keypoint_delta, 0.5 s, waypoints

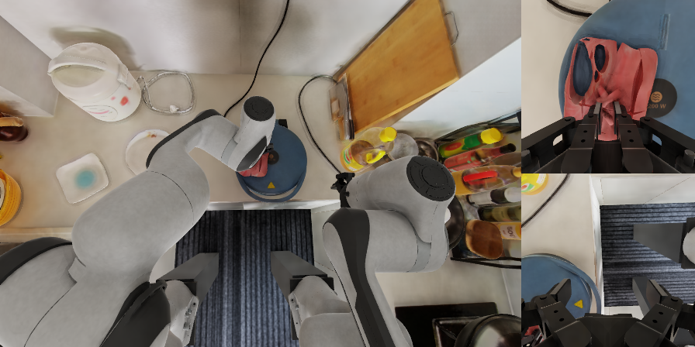R 253 614 57, -1 100 -2, -2 -2 -100, 85. L 25 775 255, 0 100 0, 100 0 2, 12. Camera 921, 6 97 22, 100 -6 0

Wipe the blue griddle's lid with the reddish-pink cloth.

L465480499487500499512500499
